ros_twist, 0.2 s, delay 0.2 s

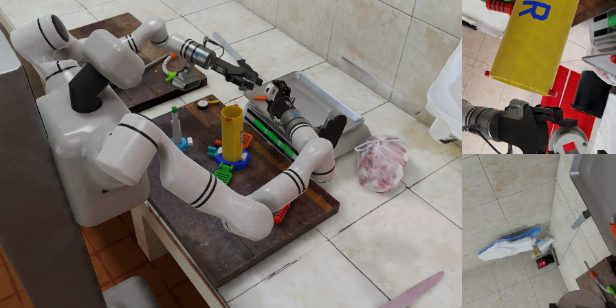R 467 -50 264, 36 92 -14, -34 -1 -94, 51. L 446 9 270, 35 -93 -13, 87 38 -32, 48. Camera -221 -833 1010, 42 60 -68, 82 -58 0

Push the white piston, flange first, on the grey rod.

right_twist: {linear: {x: 0.000, y: 0.000, z: 0.000}, angular: {x: 0.00, y: 0.00, z: 0.00}}
right_gripper: {position: 0.037}
left_twist: {linear: {x: 0.027, y: -0.063, z: -0.007}, angular: {x: -0.04, y: 0.02, z: 0.01}}
left_gripper: {position: 0.048}
